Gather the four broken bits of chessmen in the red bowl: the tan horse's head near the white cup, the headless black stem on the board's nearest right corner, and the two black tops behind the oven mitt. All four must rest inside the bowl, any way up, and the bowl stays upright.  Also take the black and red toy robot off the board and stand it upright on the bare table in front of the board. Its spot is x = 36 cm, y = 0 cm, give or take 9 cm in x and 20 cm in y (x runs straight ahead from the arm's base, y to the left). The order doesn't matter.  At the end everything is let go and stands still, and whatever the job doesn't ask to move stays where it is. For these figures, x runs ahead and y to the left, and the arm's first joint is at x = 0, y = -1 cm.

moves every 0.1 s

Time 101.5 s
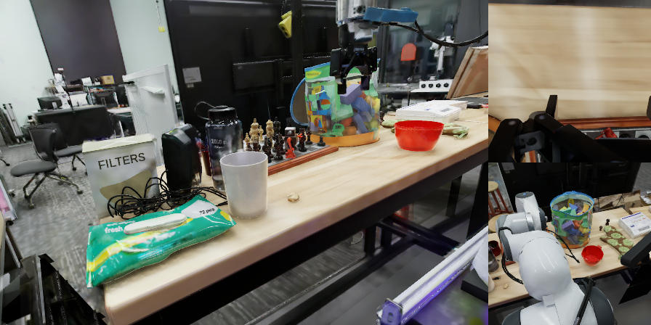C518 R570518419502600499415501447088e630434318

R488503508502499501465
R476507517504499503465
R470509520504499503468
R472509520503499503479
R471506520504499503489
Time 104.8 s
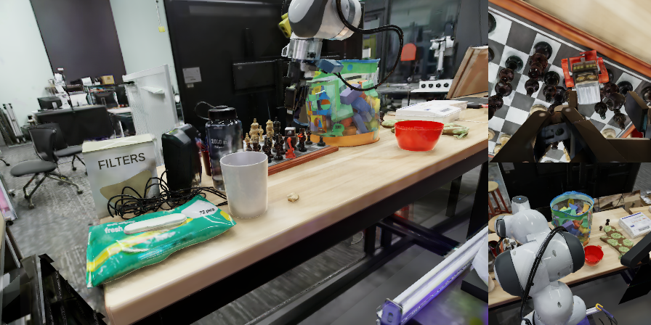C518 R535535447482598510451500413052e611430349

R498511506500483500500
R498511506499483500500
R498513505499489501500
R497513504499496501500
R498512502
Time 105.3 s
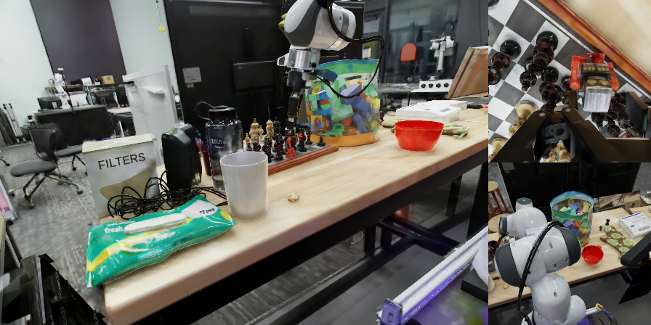C518 R534542450480598505471500404052e607432355

R498510502
R498508502
R498508502500499500500
R498507502
R499507502501499500500
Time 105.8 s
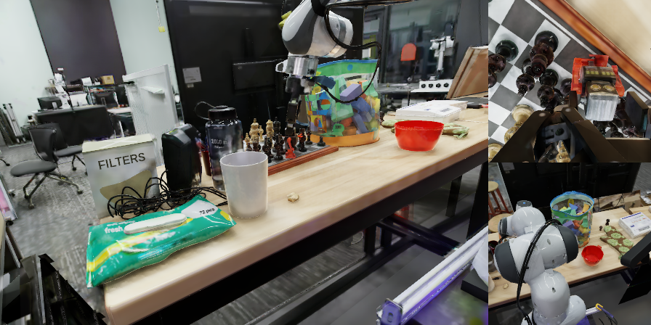C518 R533546450481598505472500404052e606432357

R499506502
R499504501
hold
hold
hold
hold
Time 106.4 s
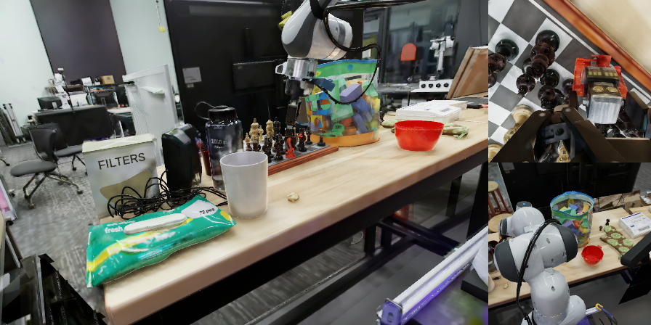C518 R533547451480598506472500404052e605432358

R500500500499499500460
R501499500499499500460
R501499500500500500460
R501500500500500500461
R501500500500500500461
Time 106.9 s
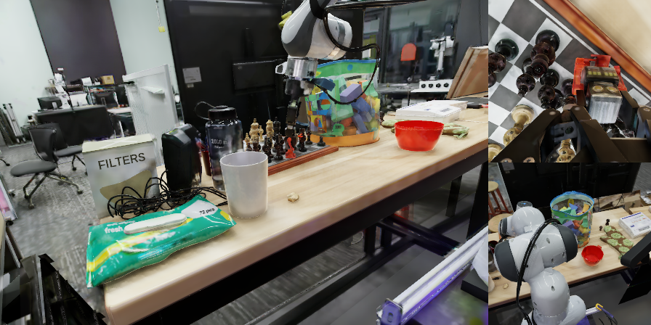C518 R533547451480598505473500404039e606432357

R500500500500500500461
hold
R504488495
R508477490
R518478480
R524489475
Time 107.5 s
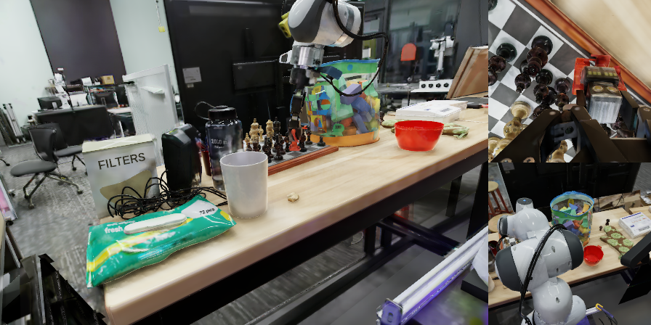C518 R538540445480598505473499404039e611431350

R523499476
R522499477
R523500476
R524502476
R522505477
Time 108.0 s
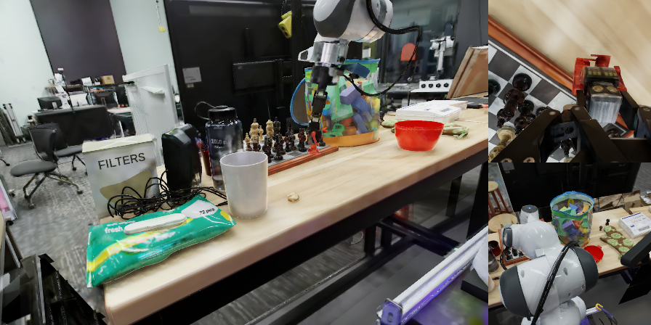C518 R549540433480598505473499404039e621430338

R522509478
R520511479
R512506488
R507508494
R505512497
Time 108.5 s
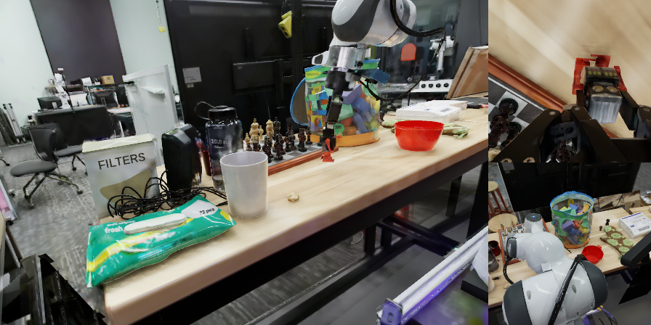C518 R556545425480598505473500404039e626431331

R506515496
R504511496
R502508497
R502507498
R502507498
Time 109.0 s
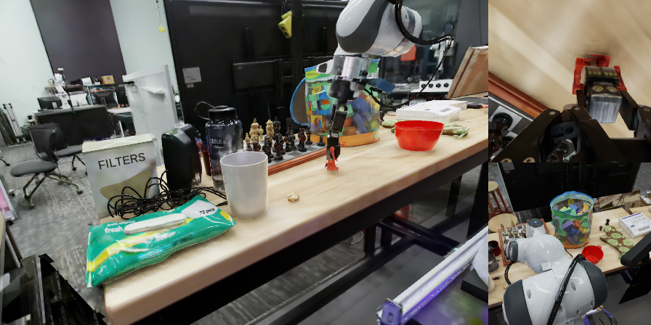C518 R558550423481598505473500404039e626431331

R502507498
R501507498
R500505498
R500503499
hold
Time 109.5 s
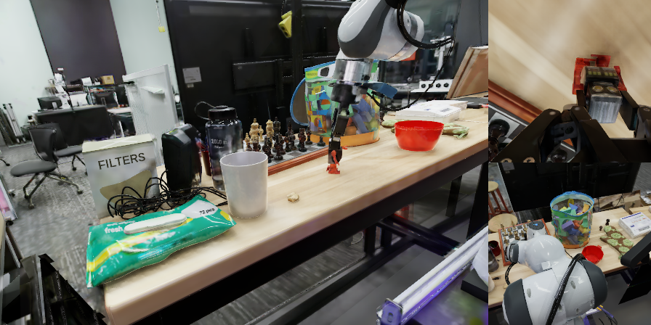C518 R559552422481598505473500404039e626431331

hold
hold
R499500500500500501516
R500500500500500501516
R501486497500500500516
R501471494500500500510
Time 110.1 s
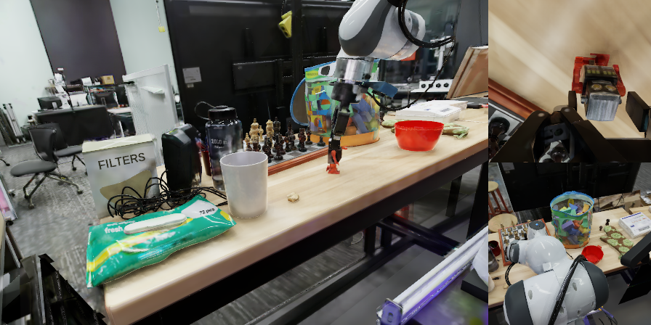C518 R558549422479598506473500404054e627432330

R493463482500499498500
R485469473499497495500
R476486471499497494500
R475494474499497494500
R480500480499497495500
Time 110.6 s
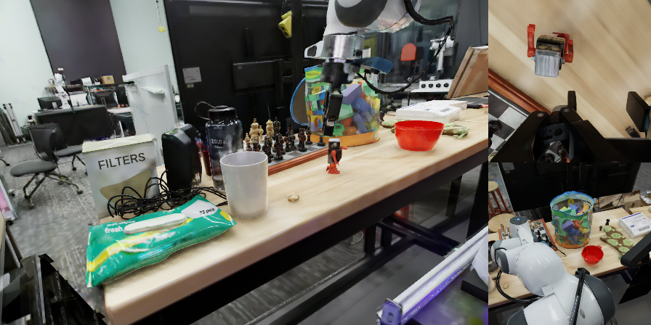C518 R549539409486599503479500402055e631434322

R479500479499497495500
R478499478499497495500
R478500478499497495500
R478502478499497495500
R478505479499497494500
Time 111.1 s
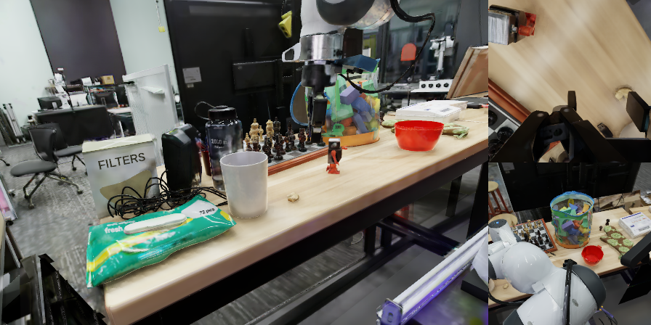C518 R538540397494600501485500401055e628432324

R478505479499497495500
R480510481500498496500
R483514483500499497500
R482517483500499498500
R488509492
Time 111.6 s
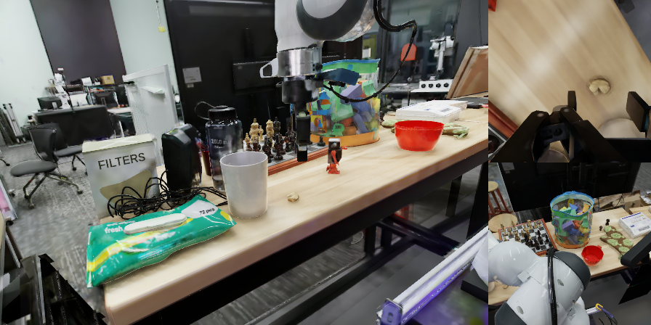C518 R528547387500600500489500401055e621431329

R494508496
R495510496
R493514494
R494511496
R496507497
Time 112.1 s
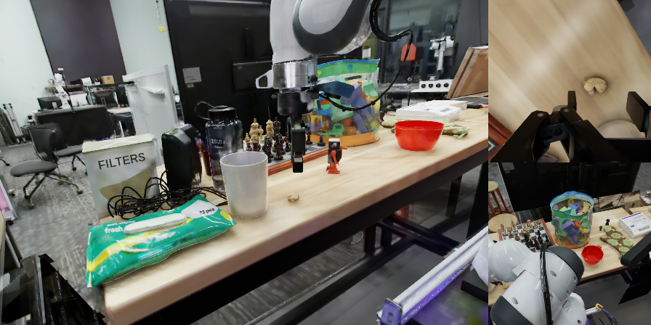C518 R526551385500600500489500401055e617430332

R496506497
R496506497
R496506497
R497506497
R497505498
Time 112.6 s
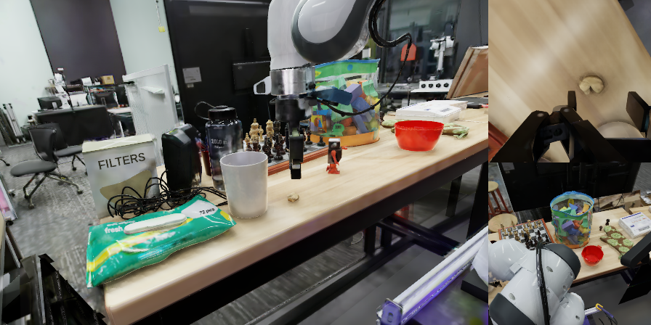C518 R525555383500600500489500401055e615430334

R498502500
hold
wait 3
R499512501500500505500
R499521501501500509500
R500524501501500510500
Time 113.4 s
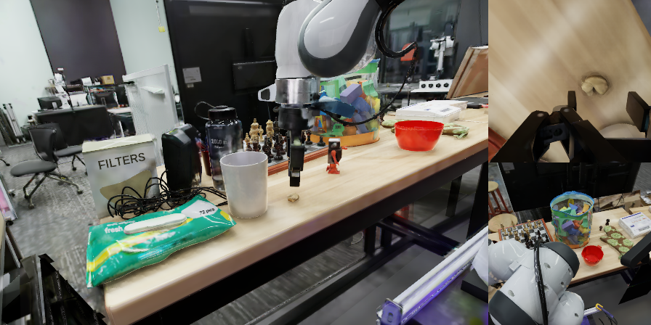C518 R524560384492600501489500401055e614430335

R500517499501500505500
R497512499
R497512500
R498511501
R499508501
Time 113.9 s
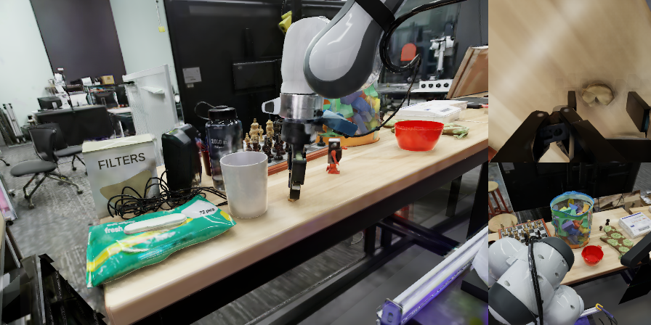C518 R523566384489599501489500401055e611430338

R500507501
R499508501
R499508501
R499506501
R500503501
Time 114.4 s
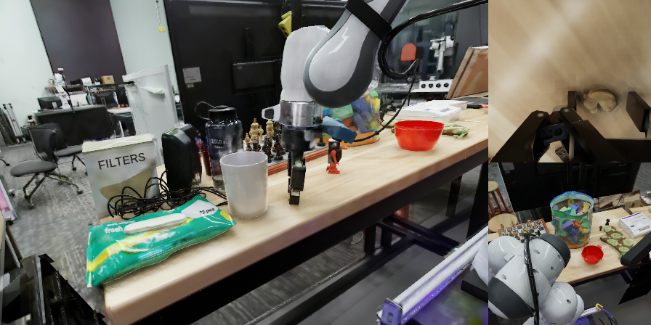C518 R523570384489599501489500401055e608430341

hold
hold
hold
R501500500500500500460
R501500500500500500460
R501500500500500500460
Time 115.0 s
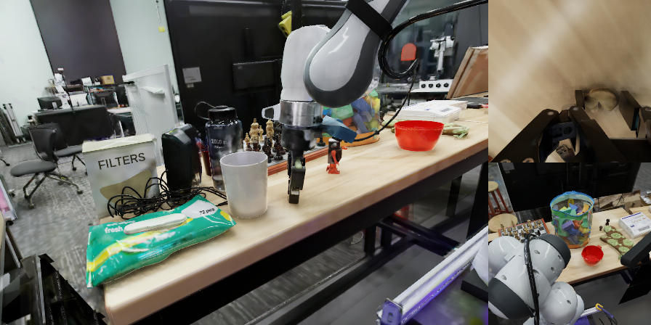C518 R523569384489599502489500401038e608430340

R502498499500500499460
R502500499499500499466
R502500499499500499466
R501500500500500500466
hold
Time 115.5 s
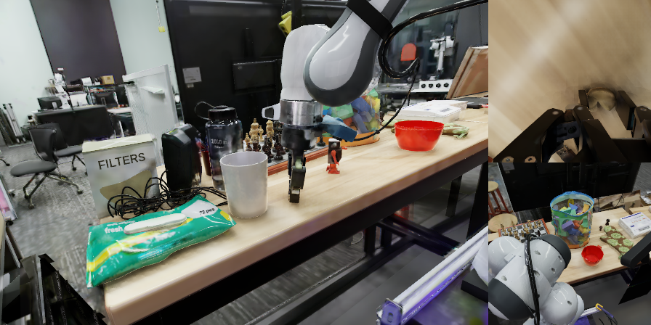C518 R523569384490599501489500401034e610430339

hold
R502483499
R504467499
R506450498
R506448498
R513452504
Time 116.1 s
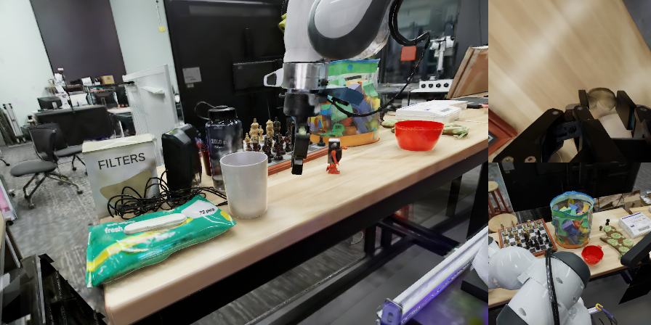C518 R525552384490599502489501401034e622431329

R520455509
R527470515499503499490
R529482517499505498490
R527492517499506498490
R527494518500505498490
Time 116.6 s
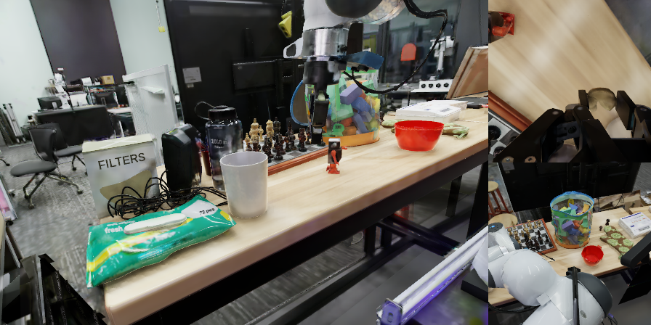C518 R539538392492600501481500402034e633435320

R529497518500506498490
R529501519500506498490
R529501519500506499490
R529500519500505499490
R529499519500505498490
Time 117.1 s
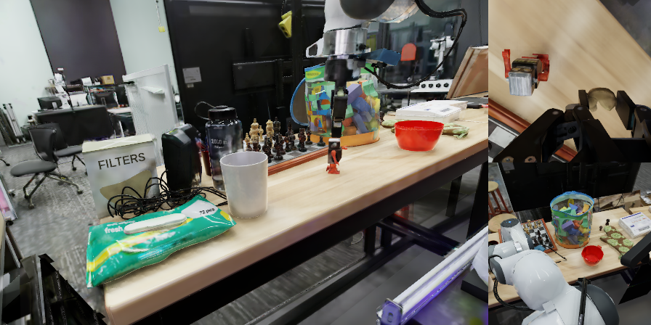C518 R554538402495600502471500404034e634436316

R529500519499506498490
R529500519499506498490
R529500519500505499490
R528500519500505498490
R529500519500506498490
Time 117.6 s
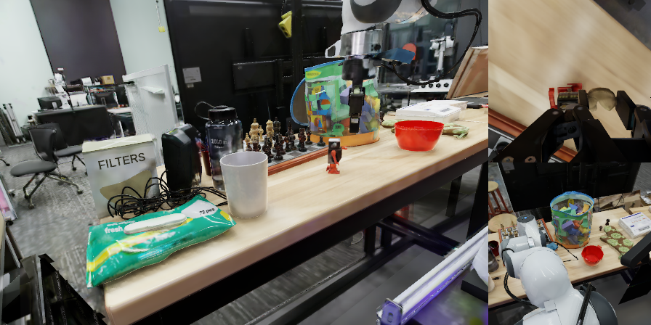C518 R569539411498600501460501408034e633436315

R529500519500506498490
R528500520500506499490
R528500520499506498490
R528500521499505498490
R528500520499505498490
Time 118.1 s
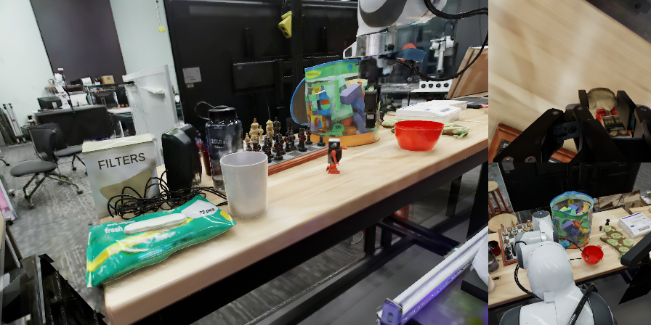C518 R584539421501600501450501413034e630435317

R529501520500506498490
R529501520500506498490
R527501521500506498490
R528500521499506499490
R528500521499505499490
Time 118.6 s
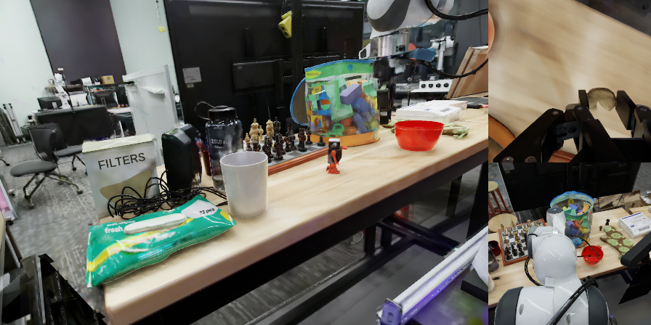C518 R600539431504600500441502420034e626433323

R529500521500505498490
R528501521500506498490
R528501520500506498490
R528501521499506498490
R529500521500506498490
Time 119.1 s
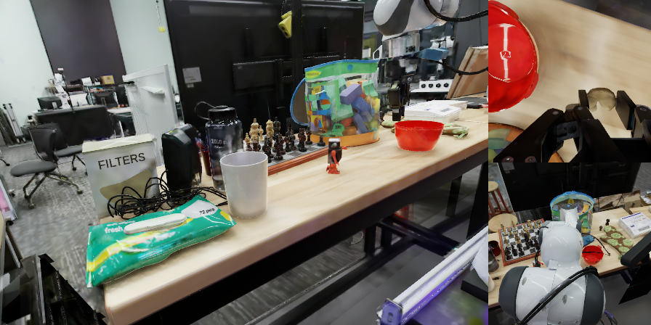C518 R614540441507600498432504427034e623431331

R528500521500506498490
R529500520500505498490
R528501521499506498490
R529501521499506498490
R528505520500506498490
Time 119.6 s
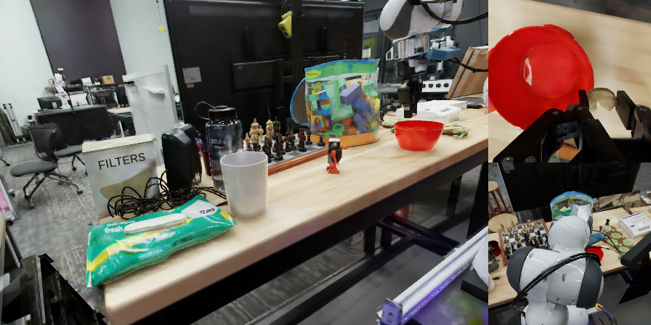C518 R629541451510599497424505435034e622430342

R528508519500506498490
R528511519500506498490
R523518516500503499490
R518524512500501500490
R516526508
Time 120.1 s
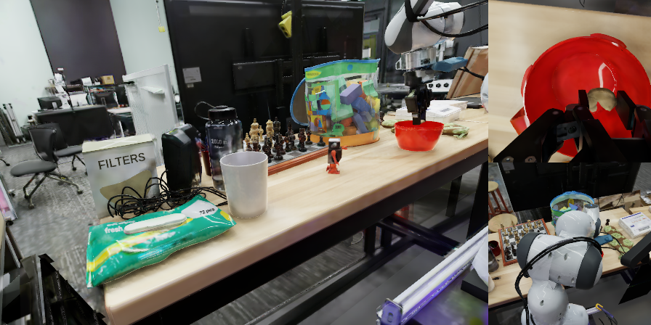C518 R642550458512599496420507440034e620431354

R510516506
R504513504
R501513502
R502517501
R502514501
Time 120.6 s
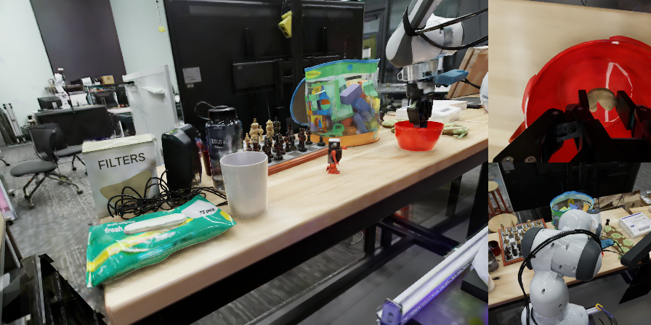C518 R644558459512599496420507440034e620432360

R502509501
R502507501
R502508501
R501508501
R501508501
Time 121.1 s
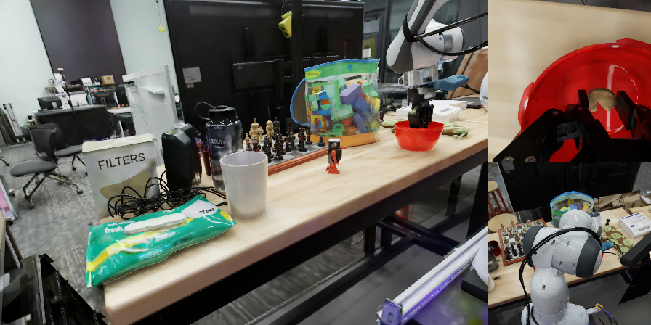C518 R645562459512599496420507440034e620433363

R501506502
R501503502
hold
hold
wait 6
R500500500500501499514
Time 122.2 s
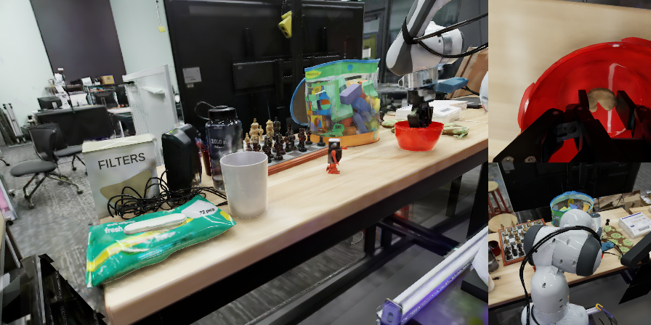C518 R645563459511599496420507440034e620433363

R500499500500501499505
R498485500500500499505
R496470501
R489456499
R484455497
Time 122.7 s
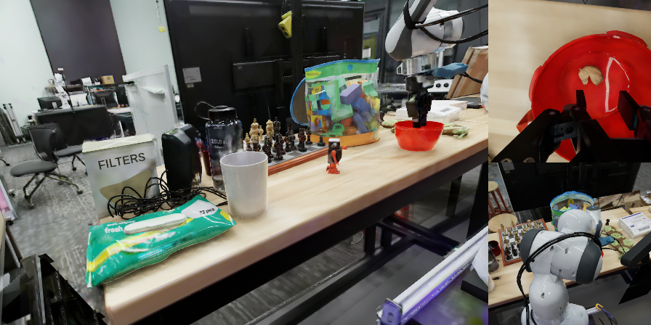C518 R642550460512599496420507440039e620432357

R475468496502502501500
R471479496504503502500
R474488495505503502500
R472492495506503501500
R468496494507504502500
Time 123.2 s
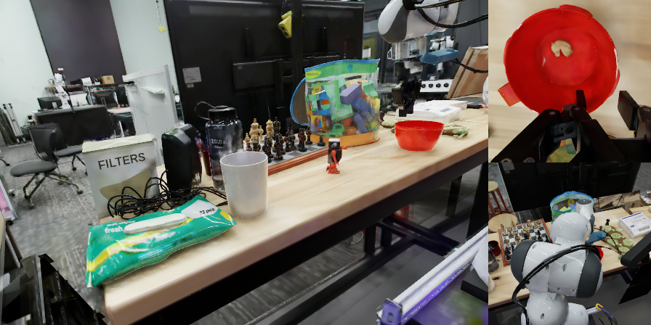C518 R628541459509600504417509444039e621430346

R468499494506503502500
R469499494506503502500
R468498495506504502500
R468498494506504502500
R469498494506504502500
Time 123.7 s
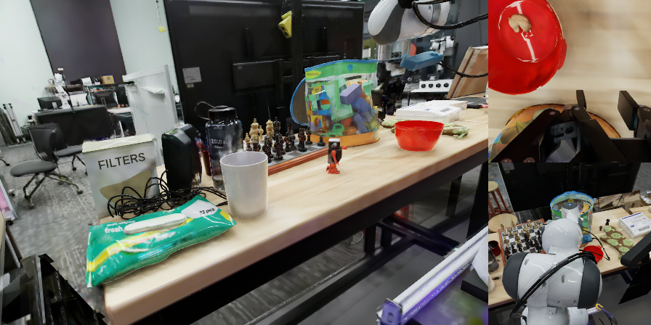C518 R611540457505599514414512450039e621430338

R469498495507504502500
R468499494507503502500
R469501497507503502500
R469501501507504502500
R469502501506503501500
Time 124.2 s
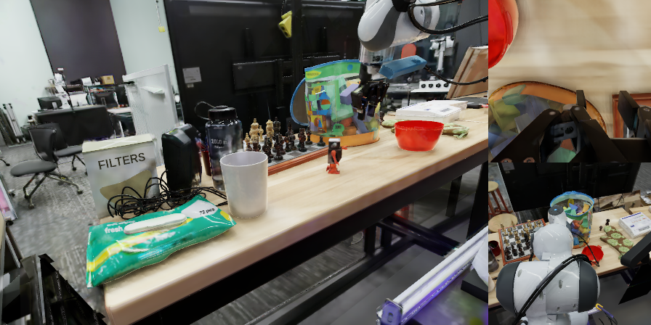C518 R594540456502597526411514457039e620430335

R471503505506503501500
R471504510507504502500
R471506510506503502500
R472507512506503501500
R475506515506504501500
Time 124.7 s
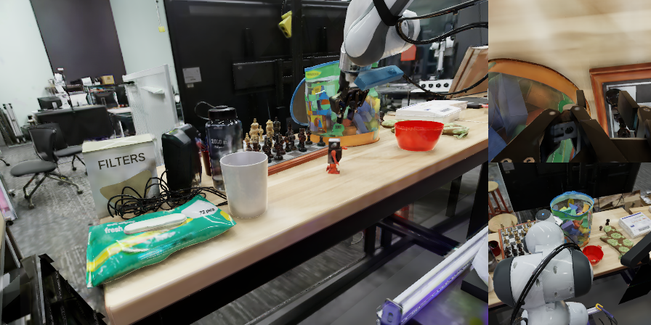C518 R579542461501593536408515463039e616430340

R475507515506504501500
R486504509503502501500
R491501507503501501500
R490501507503502501500
R487504507504502500500
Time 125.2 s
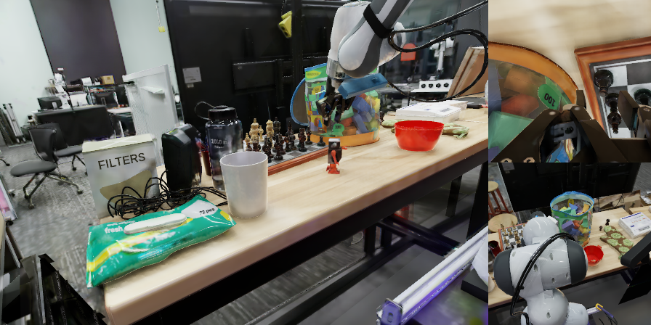C518 R571544466500591542407515467039e612430346

R490504507503502500500
R494502506
R494502504501501500500
R494502504502501500500
R494501504
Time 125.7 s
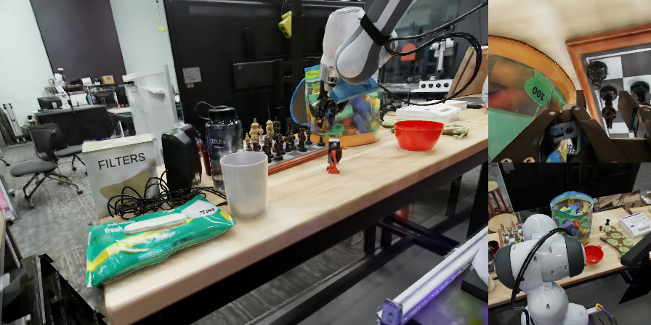C518 R567545468500589545406516469039e610431350

R495501504502501501500
R496501504
R499501502
hold
hold
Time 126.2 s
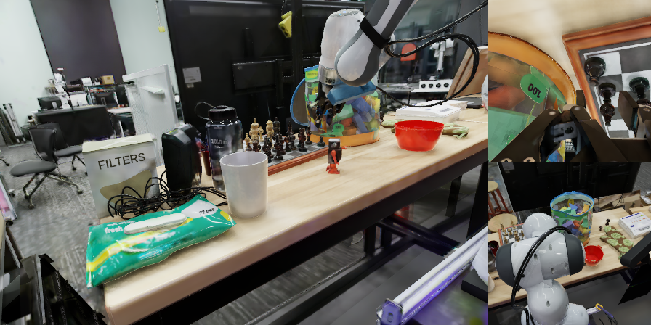C518 R566546469500589546406515470039e610431352

hold
hold
R500511505
R500520509
R499525513
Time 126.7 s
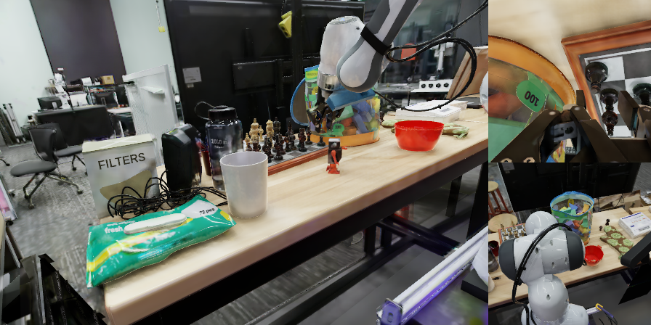C518 R566549470500589546406515470039e609431355

R499513509
R499507506
R499508504
R500512505
R500510506
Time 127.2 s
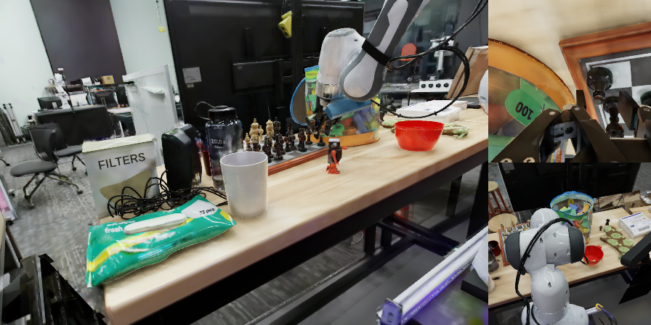C518 R566556474500589546406515470039e609433364

R501507505
R500506504
R500507504
R500507504
R500505504
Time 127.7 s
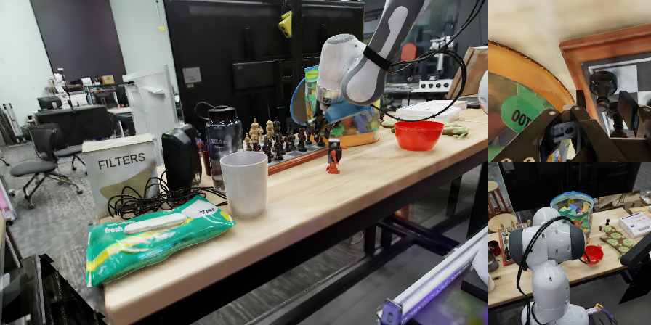C518 R566559476500589546406515470039e608435367

R499502502
R499500501
hold
hold
R500500500500500500461
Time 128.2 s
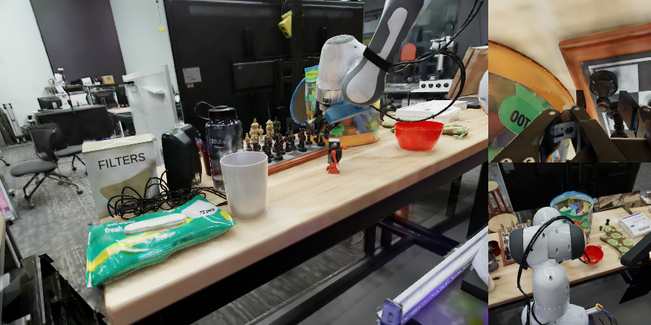C518 R566560476500589546406515470038e608435368

R500499500500500500461
R500499500500500500464
R500500500500500500474
R501500499500500500481
R501500499500500500481
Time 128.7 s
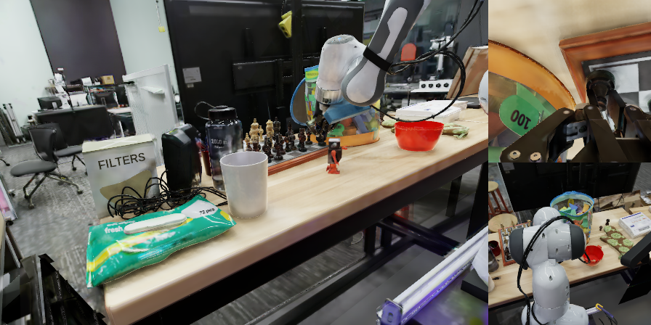C518 R566560476500589546406515470019e609434366

R500500499500500500481
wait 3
R501486493
R502473486
R511462478
R520463475498499500490
R529474481496497502490
